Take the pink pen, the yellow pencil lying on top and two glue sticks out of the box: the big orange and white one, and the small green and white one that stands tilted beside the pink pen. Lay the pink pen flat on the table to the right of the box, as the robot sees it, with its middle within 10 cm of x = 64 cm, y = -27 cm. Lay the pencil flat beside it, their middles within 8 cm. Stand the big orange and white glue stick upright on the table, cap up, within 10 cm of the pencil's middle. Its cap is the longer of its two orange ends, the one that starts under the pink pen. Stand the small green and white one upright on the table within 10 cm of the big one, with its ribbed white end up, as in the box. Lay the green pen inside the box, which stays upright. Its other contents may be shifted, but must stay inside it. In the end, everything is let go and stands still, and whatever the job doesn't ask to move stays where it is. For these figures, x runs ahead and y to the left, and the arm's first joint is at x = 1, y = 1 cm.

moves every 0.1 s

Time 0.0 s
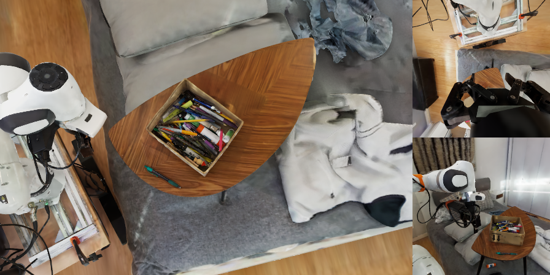C580 R414774296493598482469516594081e310712258

R510501503501501499493
R519503505502502497493
R537505510503505495482
R551507513504508494488
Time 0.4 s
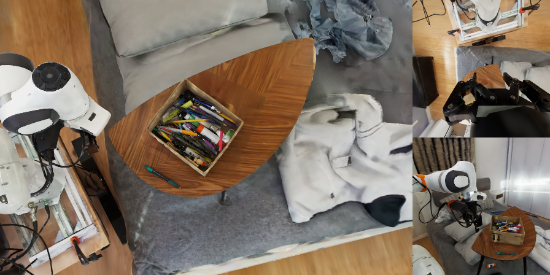C580 R419775298497599484471515594068e312710260

R564509516505510492474
R573511518505511492483
R577511519505511492470
R578511520506511492477
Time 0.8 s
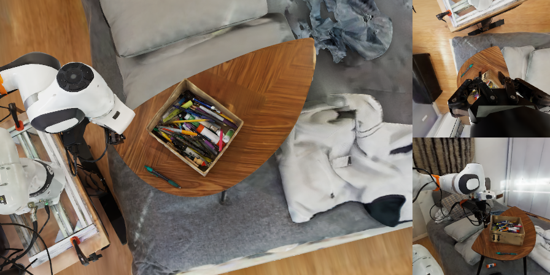C580 R439778304506599489481512597041e323704266

R579511520506511492471
R579511520506512491479
R579510521506512491487
R579510521506512491500
